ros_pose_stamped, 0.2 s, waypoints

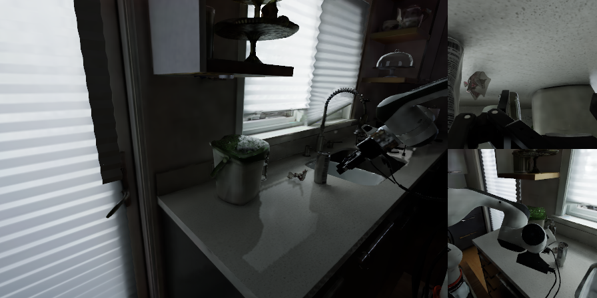R 426 -256 387, 56 40 -73, -44 88 15, 84. Camera 50 610 720, 76 -58 -29, -60 -80 2
pose: {position: {x: 0.4256, y: -0.2559, z: 0.3870}, orientation: {x: -0.188, y: 0.910, z: 0.150, w: 0.337}}
gripper: {position: 0.0840}

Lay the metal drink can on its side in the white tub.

pose: {position: {x: 0.4554, y: -0.3317, z: 0.3840}, orientation: {x: -0.236, y: 0.848, z: 0.174, w: 0.442}}
